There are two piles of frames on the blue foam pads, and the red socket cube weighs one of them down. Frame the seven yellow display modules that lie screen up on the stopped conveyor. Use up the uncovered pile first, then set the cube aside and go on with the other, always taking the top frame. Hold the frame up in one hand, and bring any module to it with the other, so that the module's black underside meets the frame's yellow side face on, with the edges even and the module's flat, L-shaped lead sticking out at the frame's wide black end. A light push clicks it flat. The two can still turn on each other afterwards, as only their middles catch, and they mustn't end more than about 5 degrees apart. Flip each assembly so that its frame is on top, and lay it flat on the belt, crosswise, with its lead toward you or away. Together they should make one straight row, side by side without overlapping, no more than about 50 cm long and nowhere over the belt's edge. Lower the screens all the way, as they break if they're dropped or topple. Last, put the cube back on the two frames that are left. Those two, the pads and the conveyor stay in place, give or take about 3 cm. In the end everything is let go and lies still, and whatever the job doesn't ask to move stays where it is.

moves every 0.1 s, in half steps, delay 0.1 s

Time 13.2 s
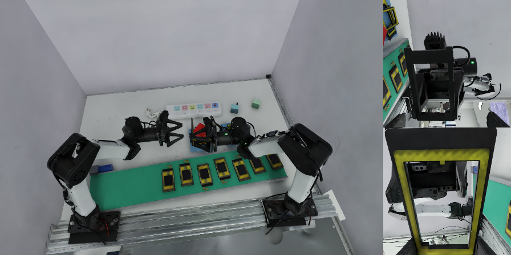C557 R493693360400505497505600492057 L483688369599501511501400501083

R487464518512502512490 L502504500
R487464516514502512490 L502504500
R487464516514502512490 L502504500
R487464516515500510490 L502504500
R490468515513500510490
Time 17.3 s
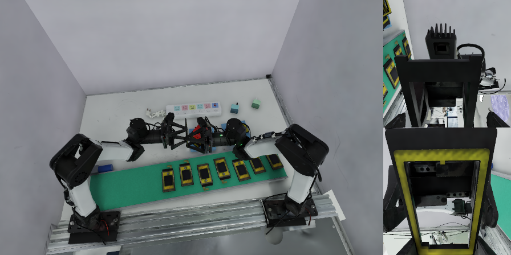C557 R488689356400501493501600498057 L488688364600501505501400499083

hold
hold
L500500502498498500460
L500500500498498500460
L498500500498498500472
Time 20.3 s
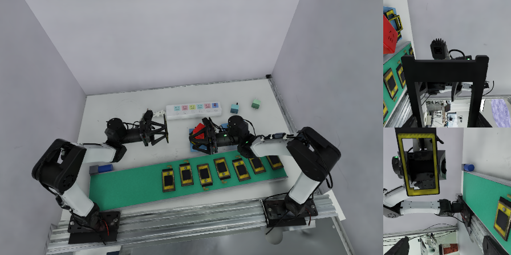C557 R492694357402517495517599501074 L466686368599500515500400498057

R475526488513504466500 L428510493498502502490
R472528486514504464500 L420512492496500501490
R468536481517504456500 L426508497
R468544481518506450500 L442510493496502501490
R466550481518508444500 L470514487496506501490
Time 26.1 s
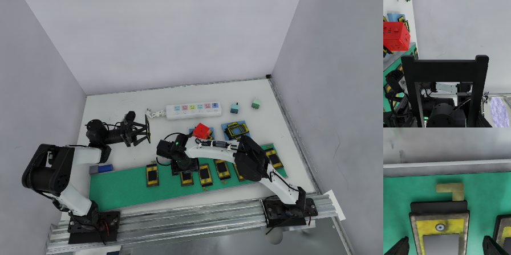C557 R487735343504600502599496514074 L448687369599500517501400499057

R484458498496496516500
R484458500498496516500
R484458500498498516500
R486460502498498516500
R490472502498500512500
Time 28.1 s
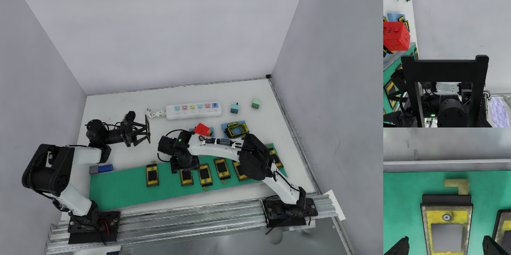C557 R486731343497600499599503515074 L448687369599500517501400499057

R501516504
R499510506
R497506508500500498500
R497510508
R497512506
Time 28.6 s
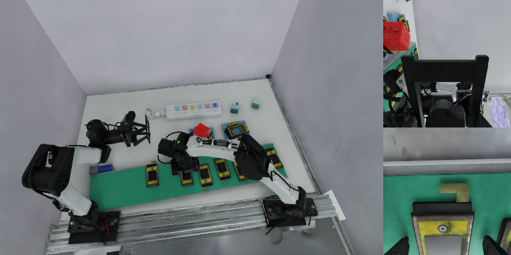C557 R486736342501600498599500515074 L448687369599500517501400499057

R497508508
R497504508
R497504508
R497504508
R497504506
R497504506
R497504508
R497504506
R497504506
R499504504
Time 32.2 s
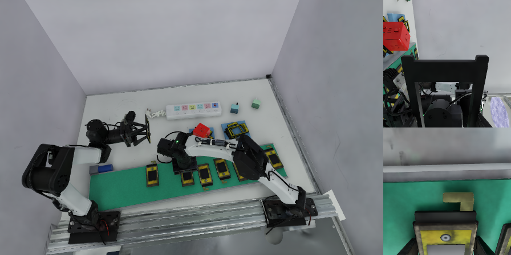C557 R487736343503600498599498515055 L448687369599500517501400499057

R499394520500502542490
R500382524499502559490
R490372529501500573490
R475372533502500581490
R467378531501498585490
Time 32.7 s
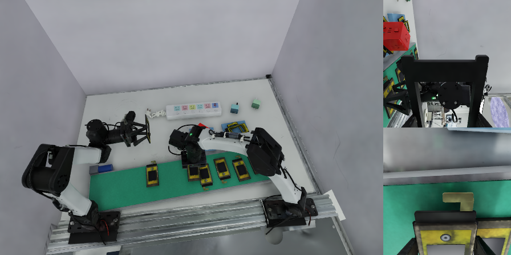C557 R495729348487599496599513509055 L448687369599500517501400499057

R463384531501496585490
R466386527503494585490
R466380527503494587490
R466372527505494588490
R465366529507494590490
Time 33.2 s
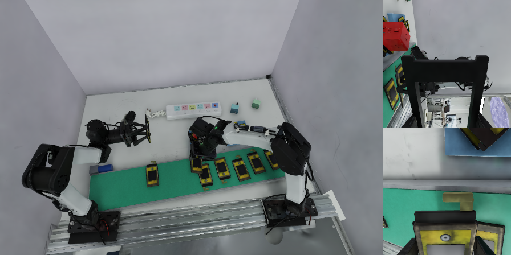C557 R498724354458591495591542502055 L448687369599500517501400499057

R467364530509492590490
R470362528511492591490
R472360528511492589490
R474354526513492591490
R476350527513492591490
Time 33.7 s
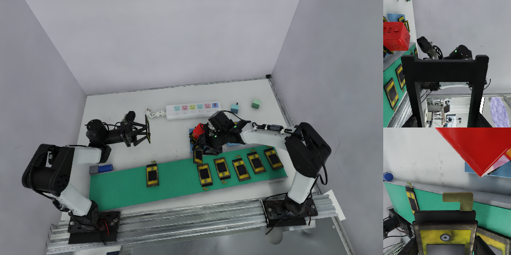C557 R499716361427569497569573496055 L448687369599500517501400499057

R480346525513492591490 L514500498
R476356515515490573490 L514500498
R480352511517488573490 L529500496500502500490
R483354508520488572490 L555500494500506500490
R493358507518490571490 L582500490500508500490
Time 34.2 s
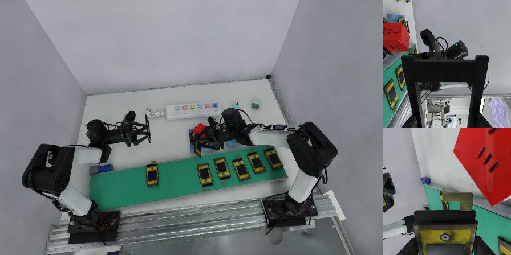C557 R499709367411546500546589492055 L450687369599500517500400499057

R499366510518490567490 L591504489498508500490
R495370505519490561490 L592506492498504500490
R492382499520488556490 L590508495498502502490
R493396491519486549490 L594506496498502502490
R494406487518486541490 L573506499
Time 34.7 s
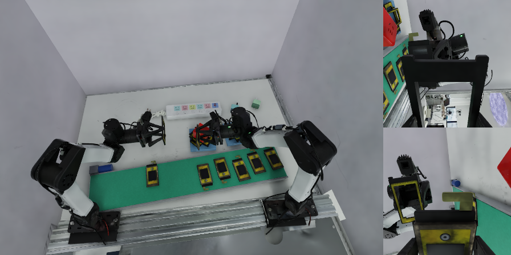C557 R499699372402519504519598491055 L469686366600500508500400499057

R490412484519486535490 L565508498498500502490
R487418482520488529490 L557510498
R485424480519488525490 L557508496500500502490
R485430478519488523490 L555506494
R485430478519488521490 L545506497502502502490
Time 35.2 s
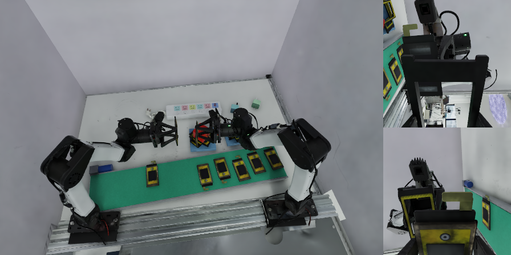C557 R498697374401511504510599491055 L480687365600500506500400499057

R483430477519488519490 L535506497
R483430475520488517490 L529508496
R481430475520488517490 L527508494
R479430477520490517490 L527506492
R479430479520490517490 L527506494502502502490
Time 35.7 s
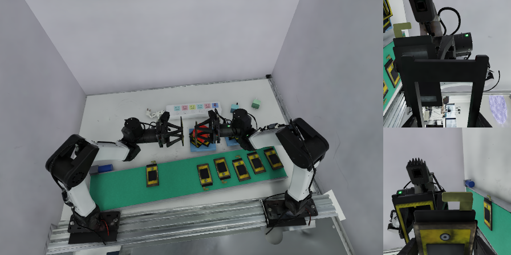C557 R497697373401510504509599490055 L484687365600500506500400500057

R479428481522490517490 L527504492
R480426483522490517490 L523506493
R482424485522492517490 L517506494
R484420485524492518490 L511506494
R484420485523492520490 L509506495
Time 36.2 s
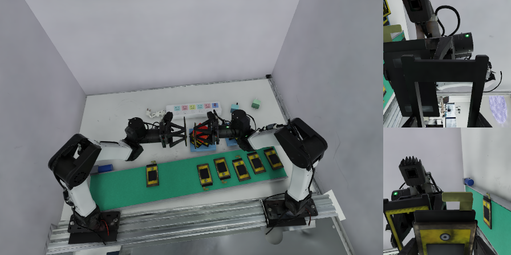C557 R496698372401510503510599489055 L487687365600500506500400500057

R484420485523492520490 L509504493
R484420485523492520490 L509504493
R488426486522492517490 L507504495
R494438489516494513490 L505502497
R501454492511496510490
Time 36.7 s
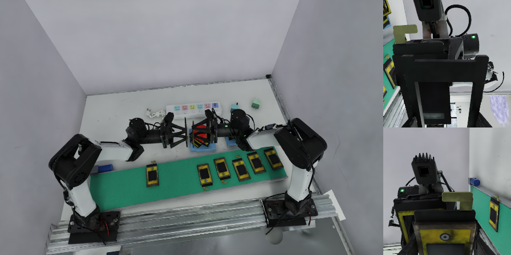C557 R494693372400506501506600495055 L488687364600501505501400499057

R503468494507496505490
R501486494
R501504496
R500510498
R502512500
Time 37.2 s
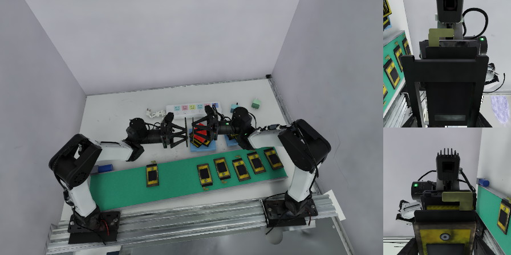C557 R494687371400501500501600501055 L488688364600501506501400499057

R502512500
R502512502
R502510502
R502510502
R502508502
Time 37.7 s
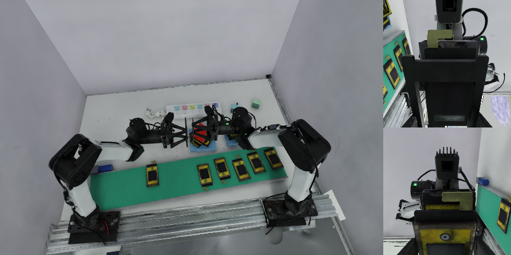C557 R494687371400502499502600500055 L488688364600501505501400499057

R502506502
R502506502
R502504502
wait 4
R498504498 L502500498
R497504495 L503500496
R497506493 L503500496
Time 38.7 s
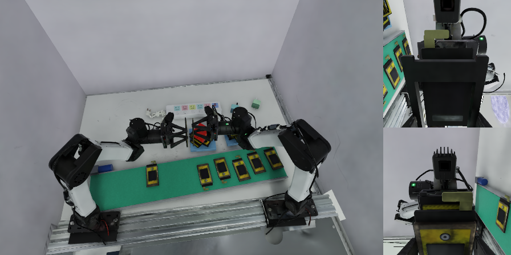C557 R494688371400502499502600500055 L488688364600501505501400499057

R497506493500500500490 L503500496
R496506489 L503500496500502500490
R492506487500498500490 L505500495
R492506485 L505500493
R490506482500496500490 L507500491500502500490
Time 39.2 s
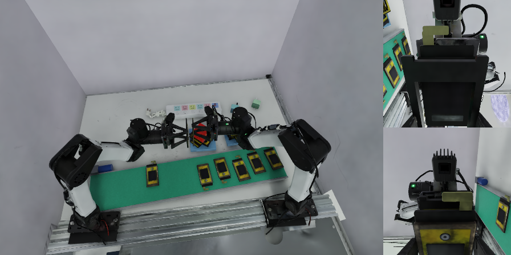C557 R494688370400502499502600500055 L489687363600501504501400499057

R485506476500494500490 L510502485500504500490
R480506469500494500490 L513502482498506500490
R477506464500492500490 L515502478500508500490
R477506464500492500490 L518500472500508500490
R477504464500492500490 L523502467498510500490
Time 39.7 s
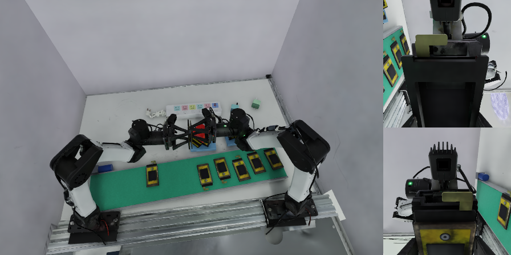C557 R492688367400502496502600500055 L491687361600501503501400498057

R474504460502490500490 L525500465498512500490
R467502451502488500490 L531498454500516500490
R460500441502484502490 L538498447500518498490
R462500442502484502490 L538498447500518498490
R462500442502484500490 L538498447500518498490
R469502453502488500490 L531498458500514500490
R474502460500490500490 L523500465500512500490
R479504466500492500490 L519500468498510500490
R480504471500494500490 L516502474498510500490
R480504471500492500490 L516502472498510500490
R483504475500494500490 L513502478498508500490
R487506480 L509502481498506500490
R490506484500498500490 L506502487
R494506489 L503502490
R494506487 L504504488
R492506487 L504504488
R492506487 L504504488
R492506487 L504502488
R492506487 L504502488
R494506487 L504502488
R494506487 L504502488
R494504487 L503502490
R492504489 L503502490
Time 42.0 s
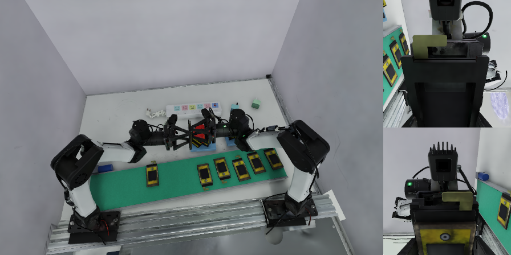C557 R492688367400503496503600500055 L491687361600501503501400498057

R494504489 L503502490
R494502489 L503500490
R494502489 L501500490
R493500491 L501498492
R493500491 L501498492
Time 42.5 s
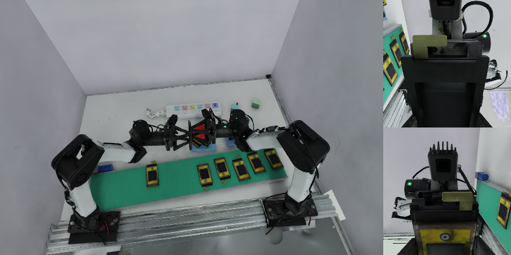C557 R492688367400503496503600500055 L491688361600501502501400499057

R493502491 L501498492
R493500491 L501498492
R493500491 L501498492
R493500491 L503498492
R493500491 L503498492
R493502491 L501498492
R493500491 L501498492
R493500491 L501498492
R500500500500500500514 L498500500500500500490
R505500507500502500514 L495500507500498500490
R508500511500504500512 L495500505
R513498520 L497506510
R526498530502508500500 L497506508
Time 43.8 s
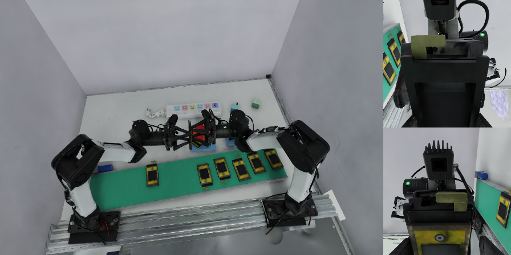C557 R492689366400503496503600499067 L491687360600500501500400498057

R540498540502510500500 L497506508
R562504548507512497500 L489506508
R577508550513510492500 L483506508
R584518547525506483500 L464506509501492508490
R579522540534500477500 L447510506500490514490
R574530533539494469500 L426522493498488528490
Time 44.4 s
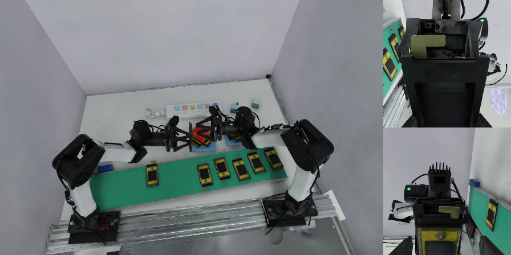C557 R501691373400508501508599509067 L491690358600503497503400502057

R570538533542490464500 L409522484503486537490
R568536534542488462500 L403526475503486545490
R568532532542486462500 L402544467502488553490
R556522518528488472500 L423554476499490544490
R559524513526486472500 L419572474495490550490
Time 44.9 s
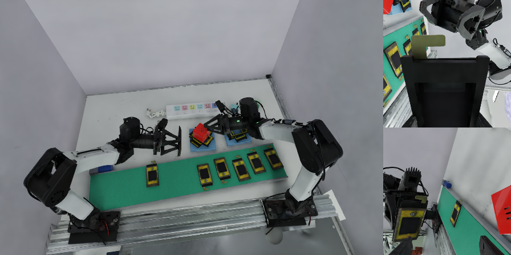C557 R509697379403526501525591533067 L479689353598520500520402500057

R561524513527486470500 L413578473494488554490
R552512516522488475500 L424564481495488544490
R557514523524488473500 L417550475501488547490
R562528521523488467500 L413550473501490549490
R556528518516492472500 L424544481502490543490
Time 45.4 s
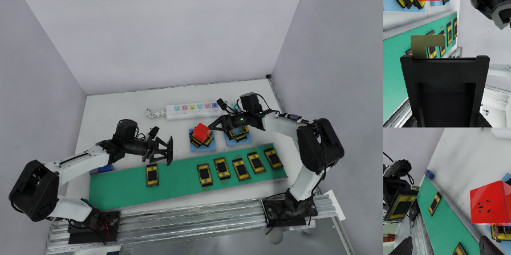C557 R515700380408539497532579552067 L469697347590544500543410506057

R559536523517490468500 L418540478503490545490
R564544520515488464500 L412540477505490549490
R556536520511492469500 L425530485506492541490
R562536521513488466500 L418530482506492543490
R566538518515486464500 L410536477503492549490
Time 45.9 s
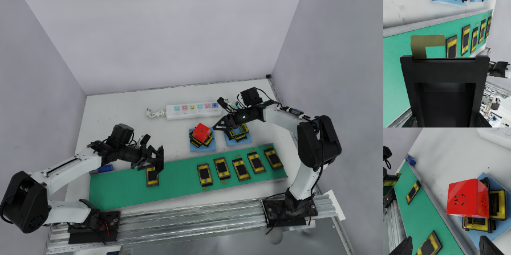C557 R521704383417555497539562568067 L458704341576565500564424509057

R558530517511488469500 L422530482504492541490
R564534516511486467500 L414532477503494545490
R566534516512484463500 L409534474503494549490
R558528515508488471500 L422528480504494541490
R564530516509486467500 L415530475503494547490
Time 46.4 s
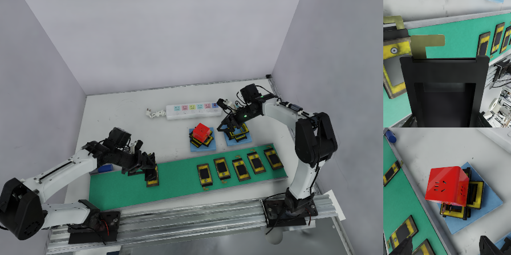C557 R526708386427568497539545580067 L448709336561579500579439511057

R569532514509482465500 L409534470503494551490
R560526515506486471500 L421530476502494543490
R564528516507484469500 L412534469501494547490
R571532513507480465500 L407540462498496552490
R563524511504486470500 L418538466497498546490
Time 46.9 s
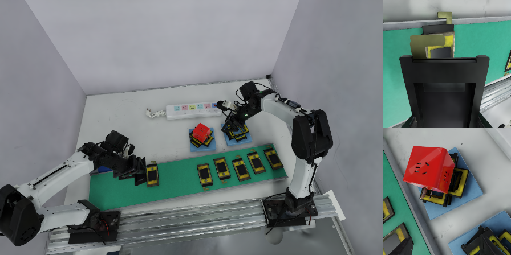C557 R531712389439579498534529589067 L439713332544590502589457514057

R567526514505482468500 L407544456494498552490
R571528511505480466500 L398550450494496556490
R563522509502484472500 L409544456495496548490
R569526510503480468500 L406544456495496550490
R573528511503478464500 L405544460497492550490
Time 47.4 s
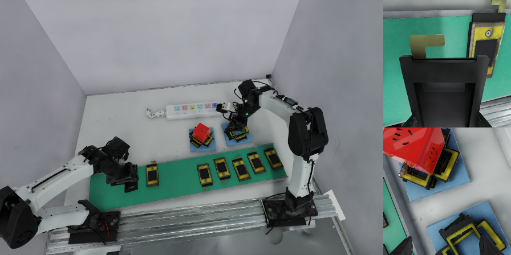C557 R537716392453588499524514596068 L429718327523597500596478514057

R579530516504472460500 L411548460497494548490
R582534516504468458500 L418550464496494542490
R587534513502464458500 L435540476499494532490
R589534513502462458500 L448532484500494524490
R587532511500462460500 L457522490499494518490
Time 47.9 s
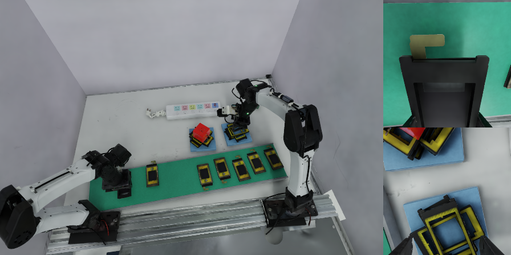C557 R544721397471596500504501600068 L421724322506600498599494516057

R583528510498466461500 L465516493500496514490
R576522505495472467500 L467514493500496514490
R572518503492478471500 L465514491500496514490
R567514498491482476500 L465514491500496514490
R563512497491486478500 L463514490500496514490
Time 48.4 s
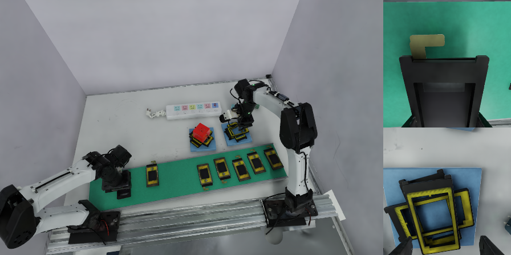C557 R551726401489599502480495598068 L420725322505600498599496516057

R561512495489488480500 L469510491500498514490
R557510494489492482500 L479504495501498508490
R555512496488492484500 L488500500
R555512494488494484500 L492500497
R552508492488498486500 L495500495
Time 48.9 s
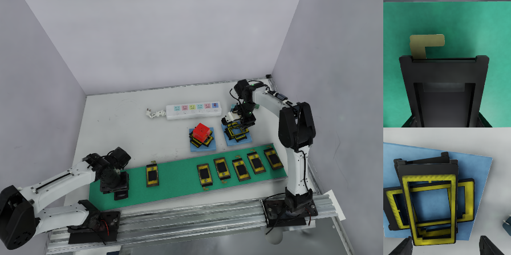C557 R554728402496600503470495595068 L417727322500600500599500517057

R548506491487502490500 L499500496
R544502490487506492500 L499500496
R542502488487508494500
R540502488487508494500
R539502486487508494500
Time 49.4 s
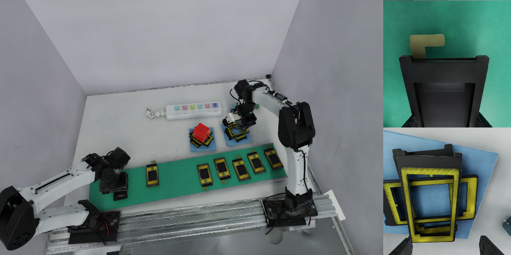C557 R555728402498600504466496594068 L417727321499600499599501517057

R534502487487508494500
R524502485489506494500
R510502485490502497500
R502500486494500499500
R499500492
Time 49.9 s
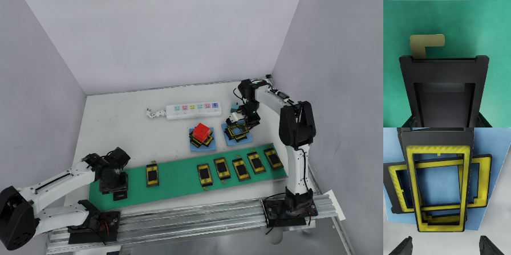C557 R560729401501600498469502595068 L417727321499600499599501517057

hold
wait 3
L501506504
L503510507
L504520511502500498490
L504528513
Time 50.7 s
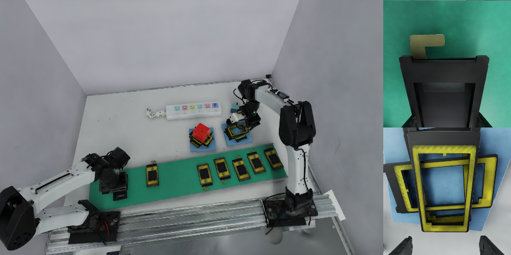C557 R560729401501600497469503595068 L416727321499600499598501517057

L506526513
L508524513
L510522514505502497490
L508520511
L507520509
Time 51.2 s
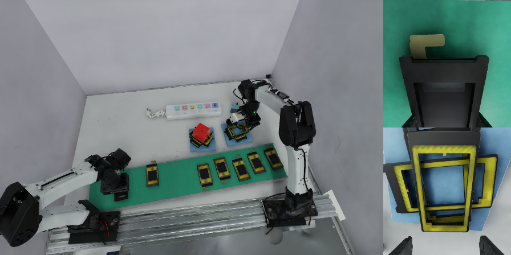C557 R560729401501600497469503595068 L416731322499600499598501518057

L507520509
L507516507
L505514507
L505514507
L505514507
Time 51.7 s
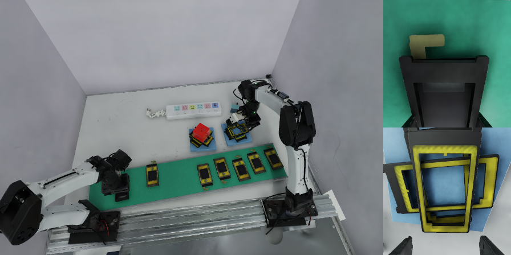C557 R560729400501600497469503595068 L416733322499600499598501518057

L505514507
L505514507
L505514507
L505514507
L505514507
L505514507
L505514507
L505514507
L505514507
L505514507
L505514507
L505514507
L504508503
L500500500500500500490
L500500500500500500514
L500500500500500500506
hold
L502500502500500500495
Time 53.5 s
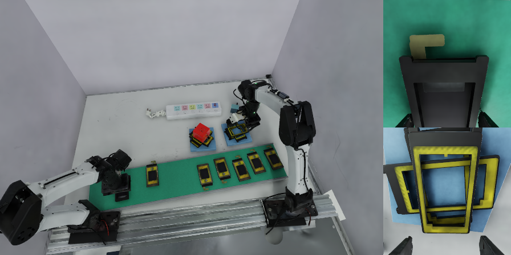C557 R560729400501600497469503595068 L416733322499600499598501518062

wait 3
L502496502507500497500
L502492502511500494500
L502480502520500487500
L502470502525500483500
L500462500520500485500
